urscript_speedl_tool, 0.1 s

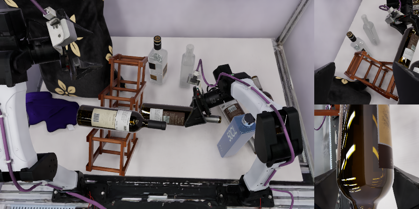R 93 843 372, -90 39 -18, 13 65 75, 74. L -178 512 427, 89 24 38, 30 32 -90, 84. Camera 981, -2 89 45, 100 2 0

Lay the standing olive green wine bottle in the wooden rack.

speedl(in_tool([0.008, 0.001, 0.013, 0.00, -0.01, 0.02]), a=5) # right
rq_move(154) # right
speedl(in_tool([0.002, 0.007, -0.002, 0.00, 0.00, 0.00]), a=5) # left
rq_move(0) # left
